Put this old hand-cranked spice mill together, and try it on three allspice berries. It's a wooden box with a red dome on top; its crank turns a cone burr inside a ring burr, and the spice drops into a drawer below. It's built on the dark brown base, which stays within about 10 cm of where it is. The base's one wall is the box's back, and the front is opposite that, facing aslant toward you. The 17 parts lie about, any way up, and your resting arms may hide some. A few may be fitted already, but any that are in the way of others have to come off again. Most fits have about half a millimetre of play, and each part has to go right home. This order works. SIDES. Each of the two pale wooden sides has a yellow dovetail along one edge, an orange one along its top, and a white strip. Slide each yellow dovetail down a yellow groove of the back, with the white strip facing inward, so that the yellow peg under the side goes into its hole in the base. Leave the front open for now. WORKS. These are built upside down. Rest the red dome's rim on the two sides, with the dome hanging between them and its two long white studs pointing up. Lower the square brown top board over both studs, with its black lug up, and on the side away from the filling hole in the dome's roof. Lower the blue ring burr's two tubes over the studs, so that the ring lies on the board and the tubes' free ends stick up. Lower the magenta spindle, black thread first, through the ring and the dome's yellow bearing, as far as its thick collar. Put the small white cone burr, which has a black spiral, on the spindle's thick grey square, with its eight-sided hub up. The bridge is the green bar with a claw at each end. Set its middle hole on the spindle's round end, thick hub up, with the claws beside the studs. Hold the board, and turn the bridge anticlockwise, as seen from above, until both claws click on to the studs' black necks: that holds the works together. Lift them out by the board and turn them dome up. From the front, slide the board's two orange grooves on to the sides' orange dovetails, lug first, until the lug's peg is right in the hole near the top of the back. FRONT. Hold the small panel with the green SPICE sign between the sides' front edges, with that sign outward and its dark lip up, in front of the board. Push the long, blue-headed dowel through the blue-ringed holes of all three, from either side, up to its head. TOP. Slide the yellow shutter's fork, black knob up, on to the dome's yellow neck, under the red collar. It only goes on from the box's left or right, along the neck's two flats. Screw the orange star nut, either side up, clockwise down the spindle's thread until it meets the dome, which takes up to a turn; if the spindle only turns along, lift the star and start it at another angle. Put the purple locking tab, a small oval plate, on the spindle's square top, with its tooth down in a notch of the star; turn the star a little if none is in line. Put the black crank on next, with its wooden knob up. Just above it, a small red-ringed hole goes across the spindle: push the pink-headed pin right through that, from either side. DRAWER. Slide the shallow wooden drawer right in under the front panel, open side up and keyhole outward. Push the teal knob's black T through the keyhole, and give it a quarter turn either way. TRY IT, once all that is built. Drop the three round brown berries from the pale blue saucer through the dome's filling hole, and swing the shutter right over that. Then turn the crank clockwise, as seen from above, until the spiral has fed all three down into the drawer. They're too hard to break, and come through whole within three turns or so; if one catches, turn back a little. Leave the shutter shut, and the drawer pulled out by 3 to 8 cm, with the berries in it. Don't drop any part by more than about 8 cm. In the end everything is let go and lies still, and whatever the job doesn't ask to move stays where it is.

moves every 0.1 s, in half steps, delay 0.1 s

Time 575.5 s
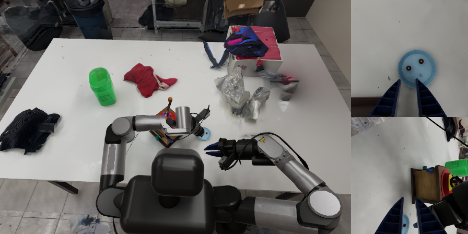C556 R539725352422559521456424549018e613660275 L538745394537586536570500428024e449682356

L505506504
L505506504
L505506504
L505508504
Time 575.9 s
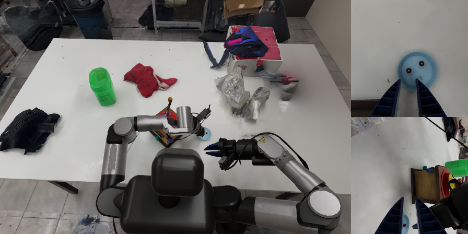C556 R539725352422559521456424549018e613660275 L539746395537586536570500429024e450683356

L505508504
L503506505
L503506505
L505506504
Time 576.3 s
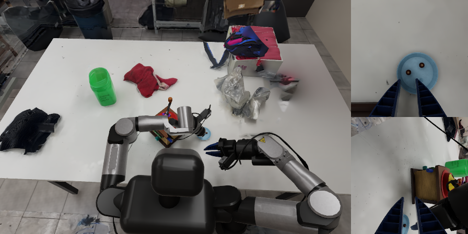C556 R539725352422559521456424549018e613660275 L539748396537586536570500429024e451684356

L505504504501500502500
hold
hold
hold
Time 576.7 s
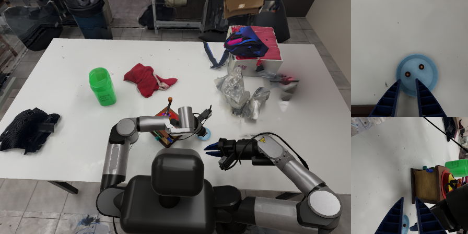C556 R539725352422559521456424549018e613660275 L540749396536586536570500429024e452684356

hold
L499508503
L500516504
L504520503
L504520503
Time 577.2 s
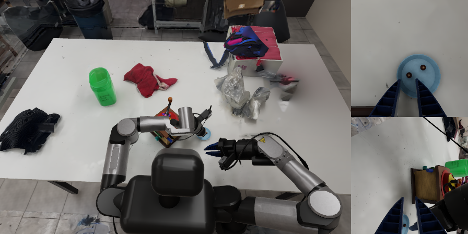C556 R539725352422559521456424549018e613660275 L540750397536586536570501429024e453685356

L503518501
L501516502
L503514501
L503512501
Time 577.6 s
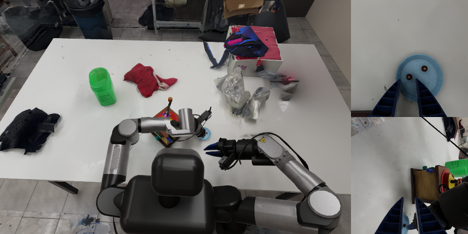C556 R539725352422559521456424549018e613660275 L540754397536586536570501429024e453687356

L503510501
L504510503
L504510503
L503510501
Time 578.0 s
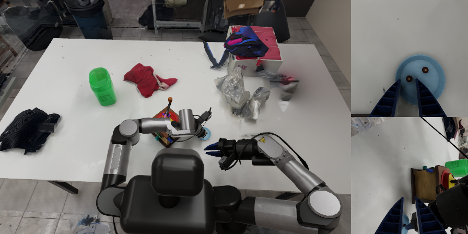C556 R539725352422559521456424549018e613660275 L541755398536586536570501429024e454688357

L503508501
L504508503
L504510503
L504510503
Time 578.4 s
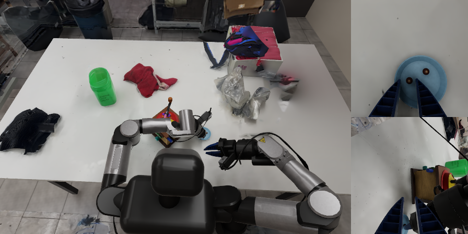C556 R539725352422559521456424549018e613660275 L541757398536586536570501429024e454689357

L504510500
L504508503
L504510503
L503508501
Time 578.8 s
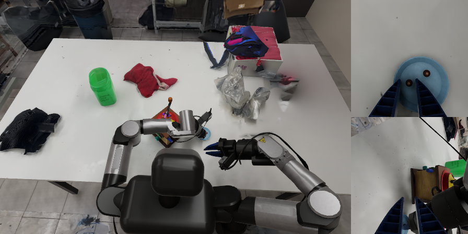C556 R539725352422559521456424549018e613660275 L542759399536586536570501429024e455690356

L502504499
hold
L502502499500500500475
L502502499500500500475
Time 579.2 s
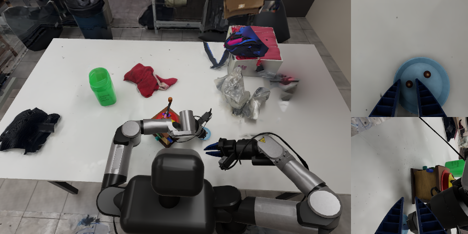C556 R539725352422559521456424549018e613660275 L542759399536586536570501429024e455690356

L502502499500500500488
L500500500499498498490
L500500500499498498490
L500500500500500500490
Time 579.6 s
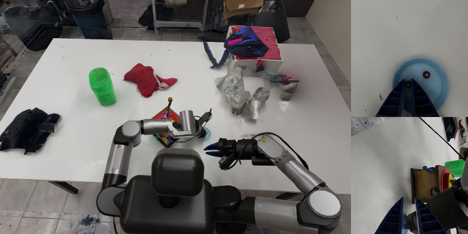C556 R539725352422559521456424549018e613660275 L542759399536586536571500429011e455690356

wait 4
L495470496499500503490
L492440493
L477412483499500507490
L460408467496500514490
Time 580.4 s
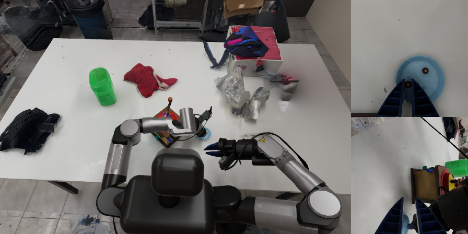C556 R539725352422559521456424549018e613660275 L540753397533587535571502430011e454686356

L447408460495502516490
L437410459495502516490
L428414463497504515490
L425416465496504514490
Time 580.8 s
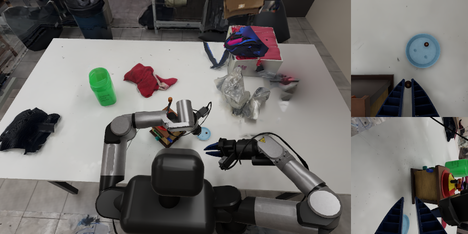C556 R539725352422559521456424549018e613660275 L527735389522592531570507429011e449674354

L419422471497504511490
L414424475499506507490e430440471
L410428480500508500490e411444465
L405430487503510496490
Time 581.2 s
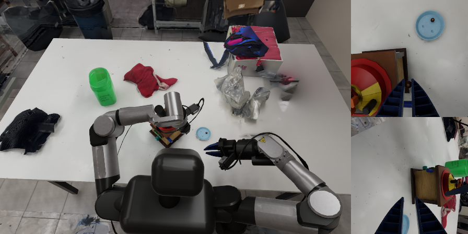C556 R539725352422559521456424549018e613660275 L510720383517594528566510425011e437664350

L433454493503506496490
L463474495503504494490
L477486494502504495490
L476484497502504495490e465488480
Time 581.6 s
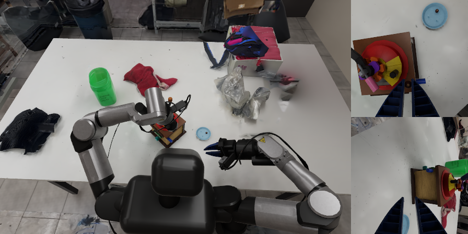C556 R539725352422559521456424549018e613660275 L498712382521593529563510423011e423660345

L478486496502504495490e465486478
L473484501502504495490
L474484498502504495490
L478486498
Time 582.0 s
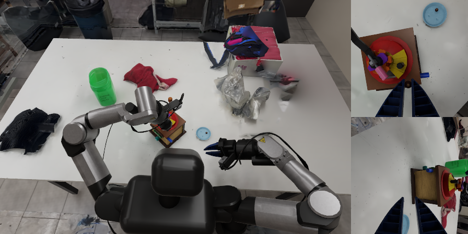C556 R539725352422559521456424549018e613660275 L493709382525592529561508421011e416659341

L479490500502504492490
L477492503505506488490
L473490505505506488490
L475490504505506488490
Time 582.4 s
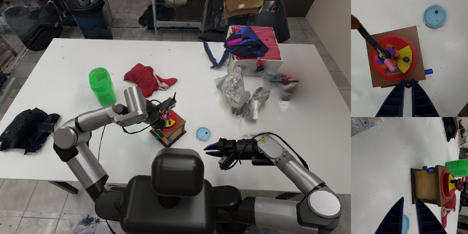C556 R539725352422559521456424549018e613660275 L489707382531590531559507420011e409660339

L475490504504506486490
L482494500502504490490
L486502507502504487490
L487508514507508483490
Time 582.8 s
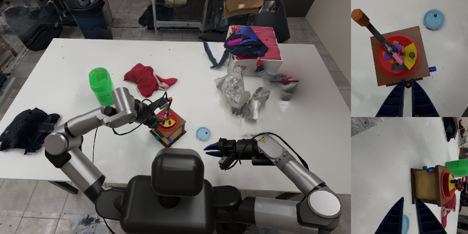C556 R539725352422559521456424549018e613660275 L484706383540586532556505417011e400663334

L480512517508508480490
L486508512506506486490
L492512511503502489490
L501514511503504489490
